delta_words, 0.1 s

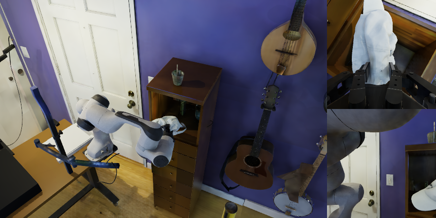R 30 1009 1016, 14 30 94, -39 -86 34, 34. Camera 858, 0 64 77, 100 1 0

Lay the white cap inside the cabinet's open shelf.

R right 29 down 44 away 14 tipaway 2 cw 4 tipleft 11 close 34
